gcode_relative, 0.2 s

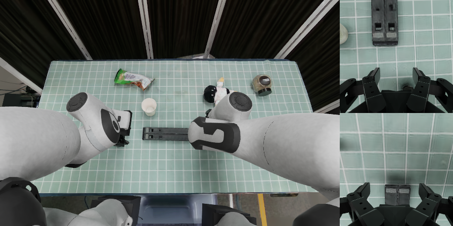R 392 -118 59, 1 11 -99, -100 -8 -2, 85. L 334 231 68, -1 -24 -97, -100 -6 3, 58. Camera 142 31 859, 37 3 -93, 10 -100 1

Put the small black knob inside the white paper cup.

T1 G91 G1 X-2.3 Y-26.1 Z8.1 A-2.3 B-0.1 C-0.4 S84.8
T2 G91 G1 X-5.7 Y9.8 Z-3.0 A4.7 B0.5 C0.3 S57.9
